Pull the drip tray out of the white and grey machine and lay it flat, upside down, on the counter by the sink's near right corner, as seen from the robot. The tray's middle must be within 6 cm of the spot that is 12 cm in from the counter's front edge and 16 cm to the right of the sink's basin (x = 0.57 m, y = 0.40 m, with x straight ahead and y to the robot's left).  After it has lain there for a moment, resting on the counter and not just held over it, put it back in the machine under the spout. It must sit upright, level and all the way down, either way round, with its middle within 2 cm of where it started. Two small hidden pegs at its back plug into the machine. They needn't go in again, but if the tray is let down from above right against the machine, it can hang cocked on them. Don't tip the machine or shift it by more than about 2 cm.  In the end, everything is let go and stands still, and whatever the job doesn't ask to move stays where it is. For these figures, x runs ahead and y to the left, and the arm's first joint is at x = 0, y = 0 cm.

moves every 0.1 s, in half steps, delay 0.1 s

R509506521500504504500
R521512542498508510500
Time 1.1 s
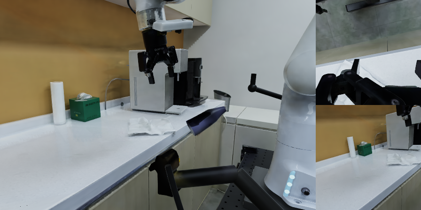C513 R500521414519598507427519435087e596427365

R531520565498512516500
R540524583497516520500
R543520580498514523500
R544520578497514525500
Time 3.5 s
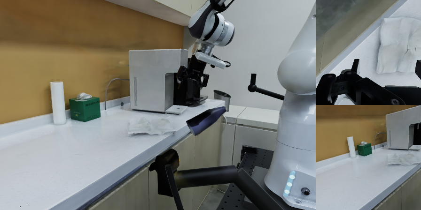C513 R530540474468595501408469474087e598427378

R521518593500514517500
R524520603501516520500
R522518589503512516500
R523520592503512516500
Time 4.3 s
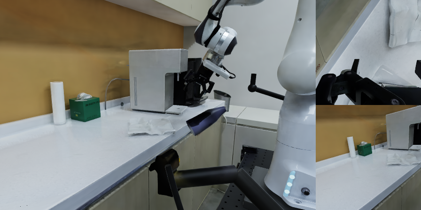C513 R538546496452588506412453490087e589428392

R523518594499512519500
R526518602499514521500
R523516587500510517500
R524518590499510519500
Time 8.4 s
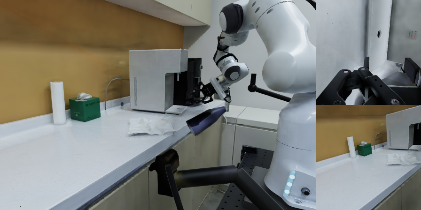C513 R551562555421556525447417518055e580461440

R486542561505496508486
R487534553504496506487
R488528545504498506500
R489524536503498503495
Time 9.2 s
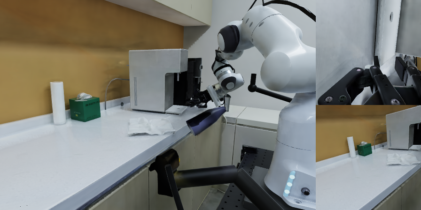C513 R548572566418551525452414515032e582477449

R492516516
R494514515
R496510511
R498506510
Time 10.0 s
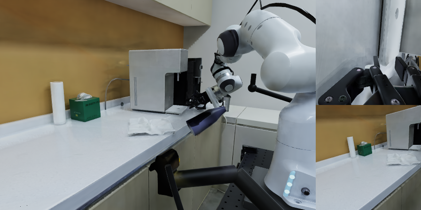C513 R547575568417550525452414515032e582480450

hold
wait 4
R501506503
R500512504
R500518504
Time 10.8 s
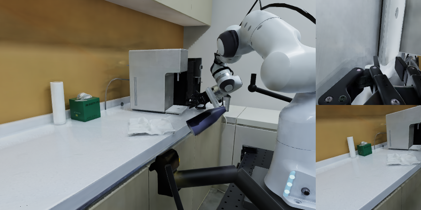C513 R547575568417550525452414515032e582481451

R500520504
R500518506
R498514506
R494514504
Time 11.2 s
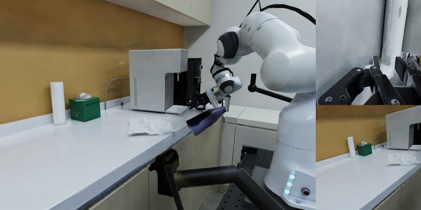C513 R547576568417550525452413515032e582482451

R490514505
R485514505
R483516505
R483516505
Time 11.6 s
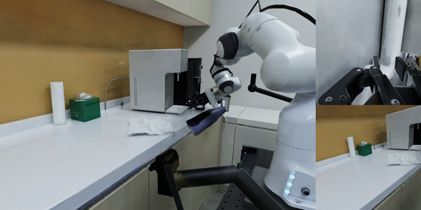C513 R545576569417549525453413514032e582483451

R483516505
R483514506
R483514506
R483512506
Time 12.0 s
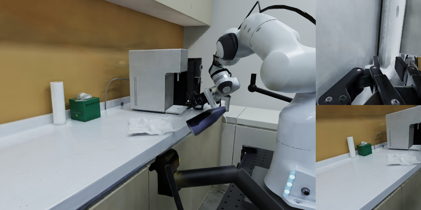C513 R543576570416549525454413514032e582484451

R483512506
R481512506
R476510506
R472512507
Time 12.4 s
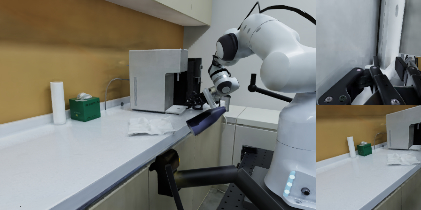C513 R542576570416548525454413515032e582484452

R467512507
R469512508501500496468
R470512506501500496468
R471510504501500496470
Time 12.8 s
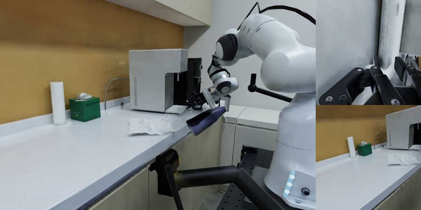C513 R542577571417549525453413515026e582485452

R468502505501498498479
R468502505501498498479
R468502505501498498479
R468502505
R468502505
R468502505
R468502505
R468502505
R468502505
R468502505
R468502505
R468502505
R468502505
R469502503
R469502503
R489500500501502498490
R511498498501504498490
R520496497501510498490
R530494494501514498490
R540488491501520496490
R549482488501524496490
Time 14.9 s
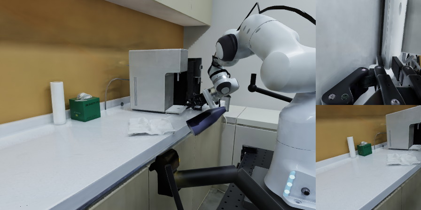C513 R543577571417548526454413517021e582484452

R559466484502524494490
R569450481503522493490
R579422470504510500490
R591394461508502507490
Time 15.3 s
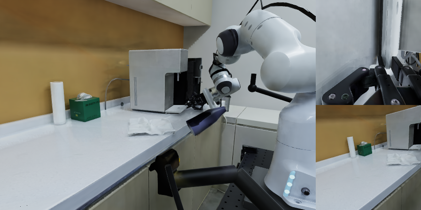C513 R544575569417548530457412521019e582480450

R598380436506498519481
R586376400502494530484
R547406373490492533485
R512432359484494530485
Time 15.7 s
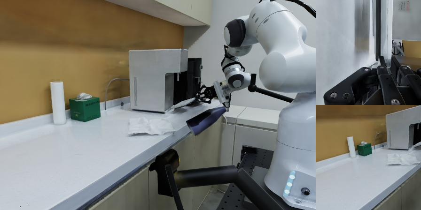C513 R556562567415541533464409520015e588472447

R480452358479494527486
R458464361475494523490
R451466362471494521490
R451466367469496520490
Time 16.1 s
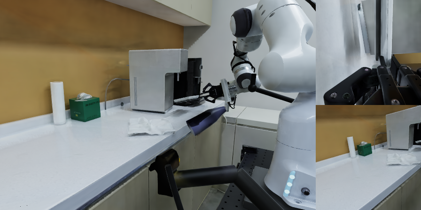C513 R558556551409529528479407529015e592463442

R453468367465496519490
R451470369463496518490
R452472371463494518490
R447474374464494517490
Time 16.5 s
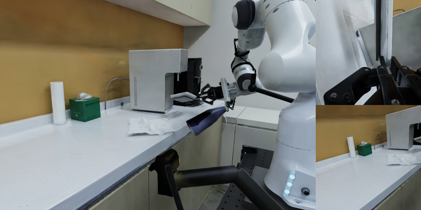C513 R552555538406524523488411543015e592457438

R442476374465494515490
R442476376463494514490
R435476378464492512490
R431476381464492512490
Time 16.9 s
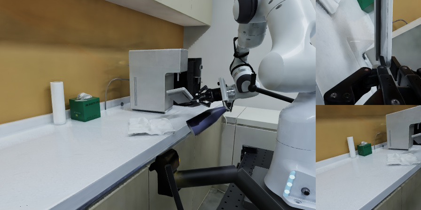C513 R544555525404520518494418557015e591453435

R429476382462492511490
R446476403471494509490
R445476407472494507490
R442476408472496507490
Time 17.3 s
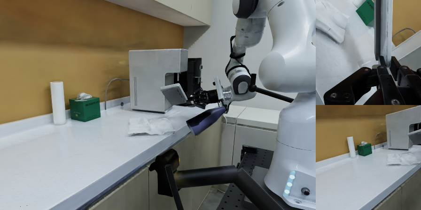C513 R535555514402517512496428569015e589450432

R434478403467496507490
R444480415474496507490
R441480418473498505490
R437482421470500506490
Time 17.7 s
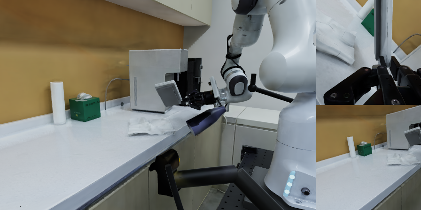C513 R526555505401515506495438578015e587448429

R429482416468500505490
R442484427473500503490
R438486426474500501490
R437486428472500500490
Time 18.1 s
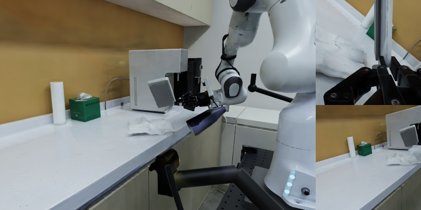C513 R516555497401512503496449586015e584447428

R429486422470500502490
R442488432475500499490
R441490429475500499490
R439490428473498498490
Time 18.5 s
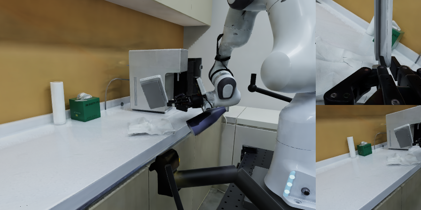C513 R506555490400510500496460591015e581447427

R430490425471498498490
R443490434475500497490
R440492433475500497490
R438492430474498497490
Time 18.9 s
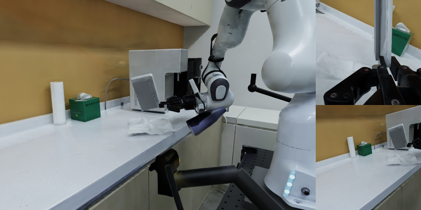C513 R496555483400508497494471596015e578446426

R431492427471498498490
R446492437476498495490
R443494436476498495490
R441496433474498495490
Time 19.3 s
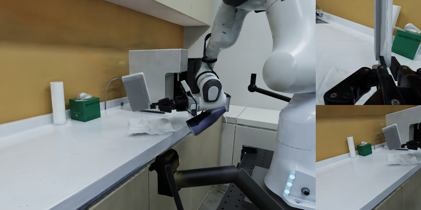C513 R486555476400507494493483598015e574446424

R432498430472498496490
R446500437476498495490
R445502435476498495490
R444504432474498495490
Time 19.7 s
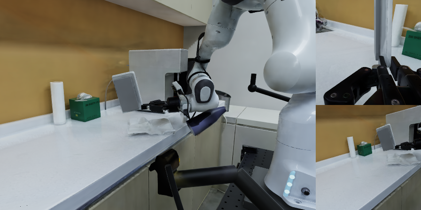C513 R476554470401506491491495599015e571446423

R437506428470498495490
R449508436476496495490
R449510432474496495490
R447510431472496494490
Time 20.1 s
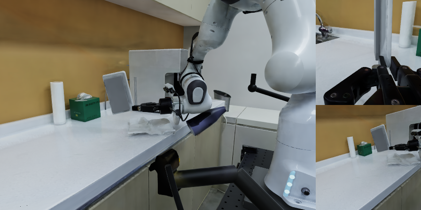C513 R466554462401504489489507599015e567447422

R439508428469496493490
R450508439475496493490
R448508434475496493490
R447508429472496494490
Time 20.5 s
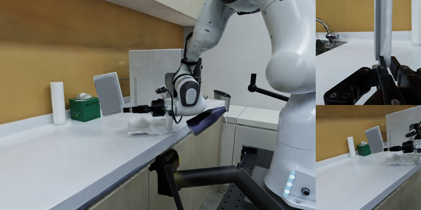C513 R458554454401503486487521597015e564447421

R444510422469496493490
R454510434475496493490
R456512428475496493490
R458510425473496492490
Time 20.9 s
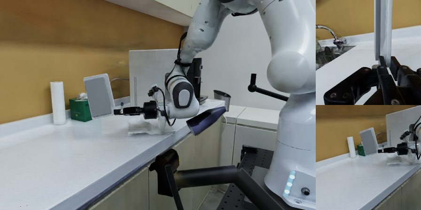C513 R450554445401502484486534593015e561448420

R455510415467496492490
R466510430476496491490
R469510422476494491490
R472510419473494492490
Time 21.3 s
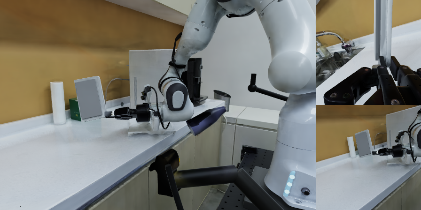C513 R444554436402500482484546587015e558449419

R470510408467496490490
R473510396466496489490
R480512386466494489490
R488510383466494489490
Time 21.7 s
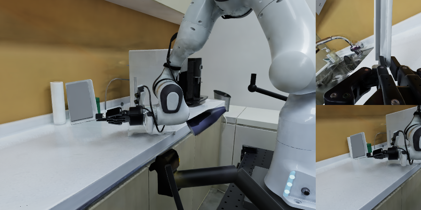C513 R437554424402498480483561577015e555450417

R501510411476496489490
R509510412476496489490
R514508409476496489490
R517508396472496490490
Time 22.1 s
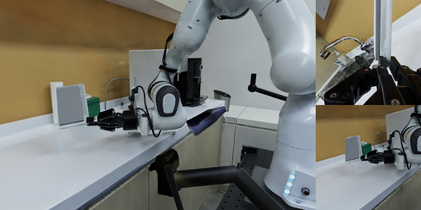C513 R434554412402497479483572567015e553450416

R519508409478496490490
R524506402478494490490
R529504400476494491490
R533502393474496490490
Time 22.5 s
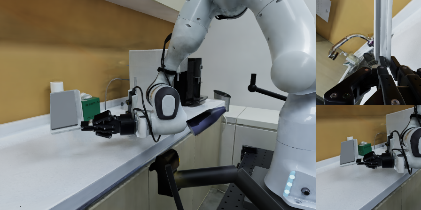C513 R433554400403497478485581556015e552450414

R533502410479496492490
R535500406479496492490
R538498403477496494490
R540496393474496495490
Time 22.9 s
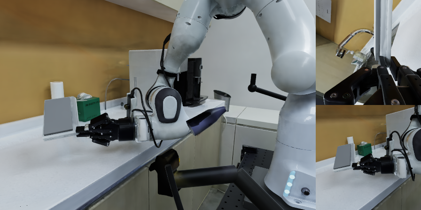C513 R434555388403497477487589544015e551449412

R539498408481496495490
R539502406481494495490
R537504405477494494490
R539504395474496495490
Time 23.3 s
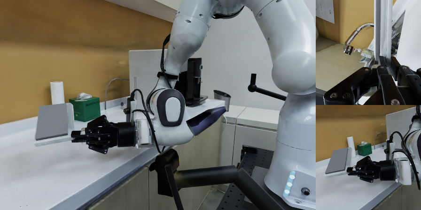C513 R436554376403496477488594532014e549449410

R536506413481496495490
R539512408479496494490e486512503
R539516406476496495490e482522513
R541516400472496496490
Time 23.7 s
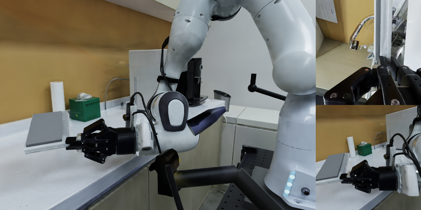C513 R438554364403494476489597520014e547450410

R539516423480498497490
R540538432479500499490
R539556436478502501490e453592551
R539562440480500501490e450602554
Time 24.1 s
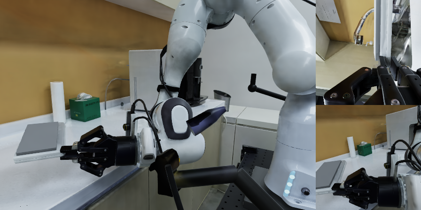C513 R440555354403491476490599506014e543456413

R535578447487500501490
R527582457494498504490
R522570470
R519564471506496502490
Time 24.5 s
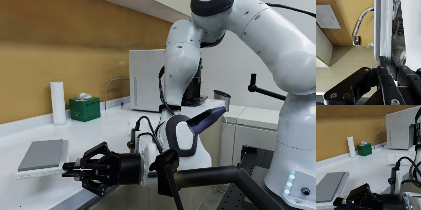C513 R442564350403489480490599495014e538469420

R517554470509494499490e477554511
R518540468511492500490e485538507
R518534468511490500490
R522534470511490498490
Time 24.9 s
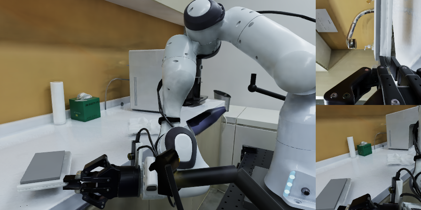C513 R441571350402490483491599493014e535478423

R522534470514490497490
R524530469514488497490
R523530468514488497490
R523530466515488495490e496510500
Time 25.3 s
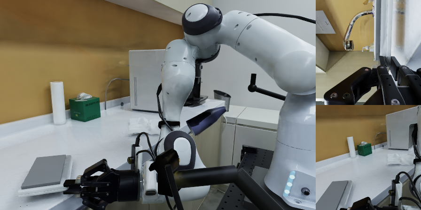C513 R441575351402491484492599493014e534481424

R521530465515486495490e496510500
R521526465512486496490
R523520468512488496490
R524520469512488496490
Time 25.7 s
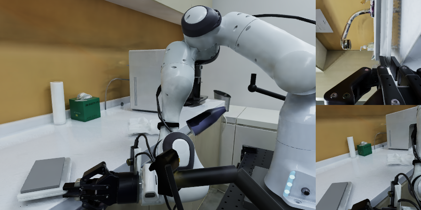C513 R440576350402492483493600494014e534482425

R526522469512490496490
R526520469512490496490
R526520469512490496490
R525520473508490495490
R523520479506492496490
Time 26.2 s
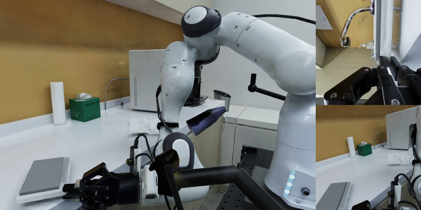C513 R441577349402493480493600497014e534483425

R517512489
R507498498
R501492503
R501492503
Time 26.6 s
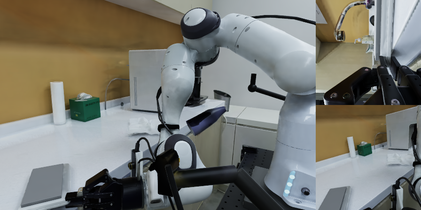C513 R443580346403496477496600499014e533484425

R501492503
R501492503
R501492503
R501492503
R499492502
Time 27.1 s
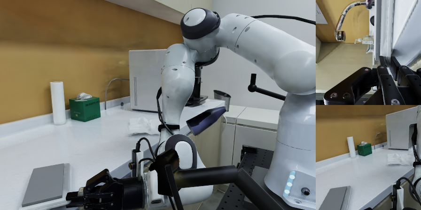C513 R444580346403495477496600499014e533484425

R497492501
R498492499
R498492499
R498492499
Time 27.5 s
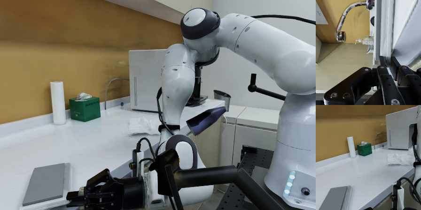C513 R444580347403495478495600499014e533484425

R498494499
R500496500
hold
hold
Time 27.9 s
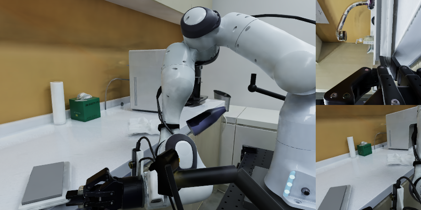C513 R444579347403494477494600500014e533483424

hold
hold
hold
R497500501498500499527
R497500501498500499527
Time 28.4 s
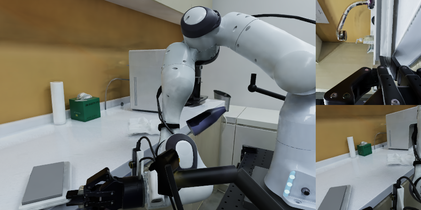C513 R444579346403495477495600499014e533483424

R497500501498500499527
R498502499499500497519
R500502500499500497510
hold
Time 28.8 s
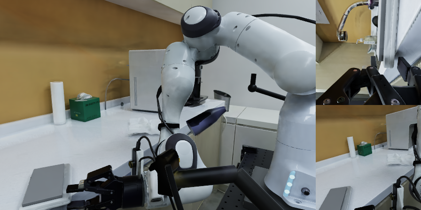C513 R444579347403494477494600499041e533483424

R501504498
R500504500
R500506500
R500506500
R500506500
R500506500
R499504502
hold
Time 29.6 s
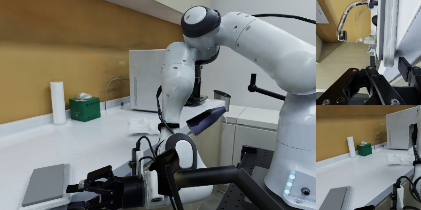C513 R444579346403495477495600498042e533482424

hold
hold
hold
hold
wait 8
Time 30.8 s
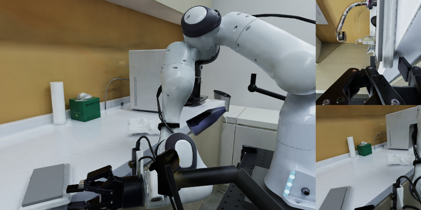C513 R444579347403495477496600498042e534482424

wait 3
R501500498500500500460
R501500498500500500460
R501500498500500500461
R500500500502500501470
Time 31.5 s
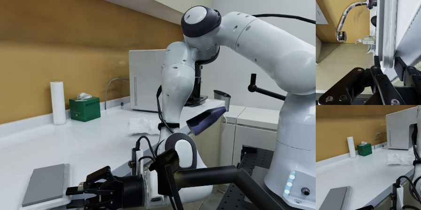C513 R444579347403495477496600498026e534482424

R500500500502500501479
R500500500502500501485
R500500500502500501485
R500500500502500501485
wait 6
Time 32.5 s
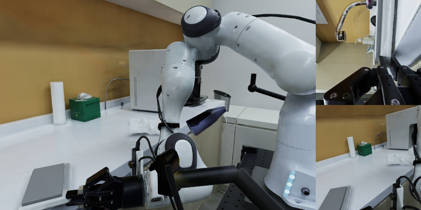C513 R444579347403495477496600499015e534482424

hold
hold
R502476501
R503454499
R506416500504500501490
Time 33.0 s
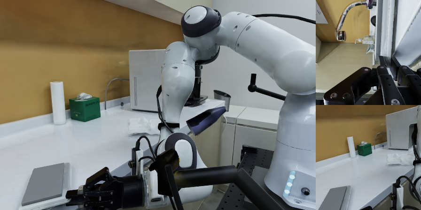C513 R443579347403495477495600499015e534481424

R513384500506498502490
R514370525518496504490e585372500
R518368549530494505490e605354488
R514402578537496505490
